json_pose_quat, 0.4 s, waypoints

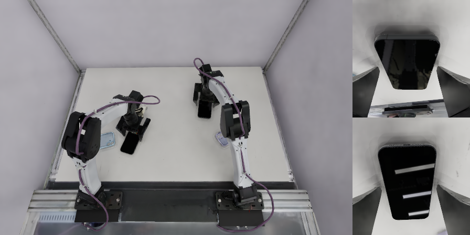R 495 -193 19, 25 -4 -97, -15 -99 1, 90. L 307 188 18, -1 0 -100, -31 -95 0, 90. Camera -83 -47 927, 48 1 -88, 0 -100 -2
{"right": {"position": [0.495, -0.193, 0.019], "rotation": [0.012, 0.989, -0.074, 0.127], "gripper": 0.090}, "left": {"position": [0.307, 0.188, 0.018], "rotation": [0.000, -0.987, 0.158, 0.008], "gripper": 0.090}}

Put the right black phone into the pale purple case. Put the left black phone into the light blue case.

{"left": {"position": [0.302, 0.189, 0.016], "rotation": [0.001, -0.987, 0.158, 0.008]}}
